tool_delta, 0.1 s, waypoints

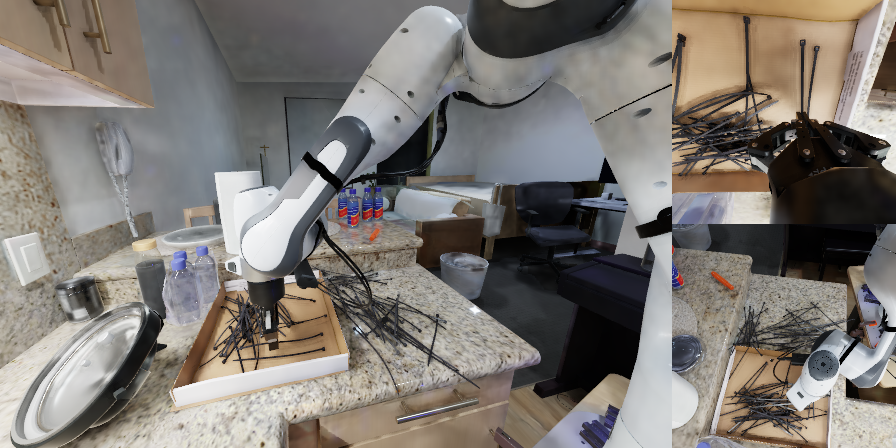R -151 384 439, 2 100 -3, 28 -3 -96, 4. Camera 416, -1 25 97, 100 3 0

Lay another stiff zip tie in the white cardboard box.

R494493511504499499496
